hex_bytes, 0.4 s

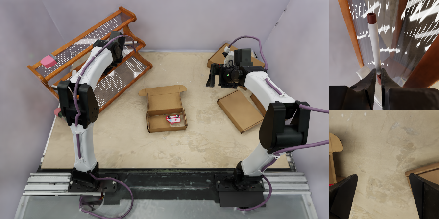R 249 732 543, -29 77 57, 95 28 11, 87. L -327 689 591, -61 70 37, 57 71 -42, 8. Camera 861, 0 88 48, 100 -1 0

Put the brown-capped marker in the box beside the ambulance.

8008008008008008000267CF91E60B76C80F805FFF
